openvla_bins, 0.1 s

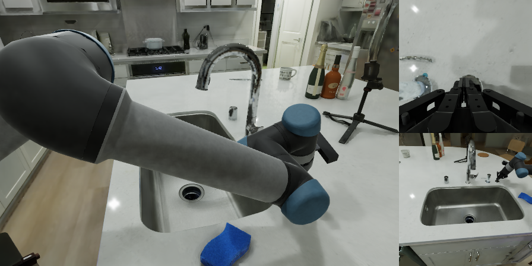R 300 142 672, 29 60 74, 21 72 -66, 1. Camera 487, -2 -87 -49

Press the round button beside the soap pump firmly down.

128 128 128 128 128 128 0
